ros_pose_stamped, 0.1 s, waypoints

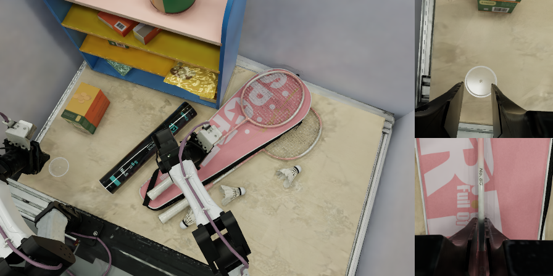R 378 -5 64, 69 -38 -62, -46 -89 4, 7. L 157 448 135, 70 6 -71, 10 -100 1, 32. Camera 135 -106 1047, 27 11 -95, 39 -92 0
right_pose: {position: {x: 0.3782, y: -0.0049, z: 0.0637}, orientation: {x: 0.877, y: -0.203, z: 0.420, w: 0.120}}
right_gripper: {position: 0.0070}
left_pose: {position: {x: 0.1569, y: 0.4476, z: 0.1353}, orientation: {x: -0.923, y: -0.048, z: -0.381, w: 0.015}}
left_gripper: {position: 0.0317}

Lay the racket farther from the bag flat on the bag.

right_pose: {position: {x: 0.3798, y: -0.0027, z: 0.0544}, orientation: {x: 0.879, y: -0.208, z: 0.414, w: 0.108}}
right_gripper: {position: 0.0000}
left_pose: {position: {x: 0.1563, y: 0.4479, z: 0.1349}, orientation: {x: -0.925, y: -0.046, z: -0.378, w: 0.014}}
left_gripper: {position: 0.0321}
